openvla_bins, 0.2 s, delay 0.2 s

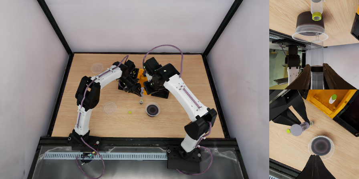R 87 2 833, -15 29 94, 91 -32 25, 0. L 37 28 941, 66 67 33, 54 -74 41, 15. Camera 968, 0 -49 -87

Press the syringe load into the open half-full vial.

123 126 131 128 128 128 0 128 129 130 128 128 128 0
